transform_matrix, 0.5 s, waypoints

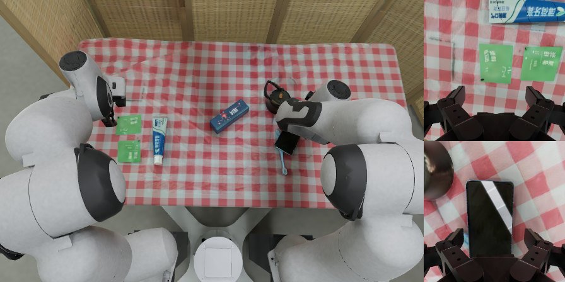R 449 -272 43, -2 9 -100, -49 -87 -7, 85. L 473 400 133, 0 0 -100, -99 -12 0, 85. Camera 69 42 1092, 30 1 -95, 3 -100 0
right matrix: 0.872 -0.488 -0.025 0.449 -0.484 -0.870 0.090 -0.272 -0.065 -0.066 -0.996 0.043; gripper: 0.085
left matrix: 0.119 -0.993 0.002 0.473 -0.993 -0.119 0.003 0.400 -0.003 -0.002 -1.000 0.133; gripper: 0.085

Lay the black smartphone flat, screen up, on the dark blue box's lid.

right matrix: 0.873 -0.487 -0.017 0.459 -0.482 -0.870 0.104 -0.270 -0.066 -0.083 -0.994 0.031
left matrix: 0.118 -0.993 0.002 0.473 -0.993 -0.118 0.004 0.400 -0.003 -0.002 -1.000 0.133
